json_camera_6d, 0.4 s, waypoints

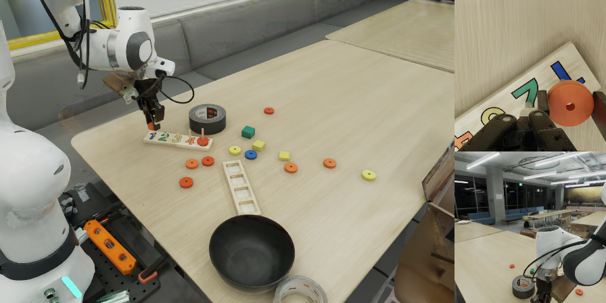R -233 -88 1009, 1 79 62, -65 -46 60, 36. Camera 602, 0 -79 -61
{"arm": {"position": [-0.233, -0.088, 1.009], "rotation": [-0.756, 0.408, -0.512, -0.654, -0.463, 0.598], "gripper": 0.036}}

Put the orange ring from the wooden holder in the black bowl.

{"arm": {"position": [-0.189, -0.084, 0.915], "rotation": [-0.748, 0.398, -0.531, -0.664, -0.455, 0.594], "gripper": 0.000}}
